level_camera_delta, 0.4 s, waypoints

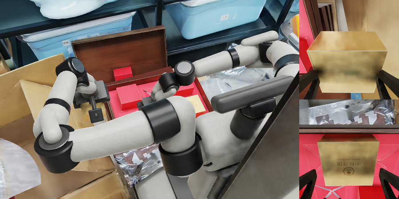R 25 1008 585, -6 100 -3, -95 -6 -32, 89. L -205 937 596, -11 98 14, -95 -6 -31, 75. Camera 1082, 0 84 55, 100 0 0

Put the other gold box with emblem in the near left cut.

R498527499500499501501 L500500500500500500496
